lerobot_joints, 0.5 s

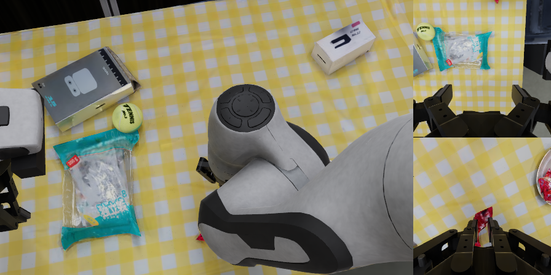R joints 34 0 -4 -156 -2 156 13, 350 -49 99, 2 -1 -100, -44 -90 0, 15. L joints 0 -41 1 -154 0 113 45, 332 252 321, 2 -2 -100, -100 -1 -2, 85. Camera 114 35 880, 40 -6 -91, -16 -99 0
{"right_j1.pos": 33.9, "right_j2.pos": -0.5, "right_j3.pos": -4.0, "right_j4.pos": -156.3, "right_j5.pos": -2.1, "right_j6.pos": 156.5, "right_j7.pos": 13.2, "right_grip.pos": 17, "left_j1.pos": -0.2, "left_j2.pos": -41.2, "left_j3.pos": 1.1, "left_j4.pos": -153.7, "left_j5.pos": -0.2, "left_j6.pos": 113.3, "left_j7.pos": 45.3, "left_grip.pos": 100}

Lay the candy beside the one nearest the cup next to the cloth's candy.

{"right_j1.pos": 36.3, "right_j2.pos": 16.7, "right_j3.pos": -0.5, "right_j4.pos": -146.4, "right_j5.pos": 0.3, "right_j6.pos": 162.8, "right_j7.pos": 17.6, "right_grip.pos": 0, "left_j1.pos": -0.2, "left_j2.pos": -41.2, "left_j3.pos": 1.1, "left_j4.pos": -153.7, "left_j5.pos": -0.2, "left_j6.pos": 113.3, "left_j7.pos": 45.3, "left_grip.pos": 100}
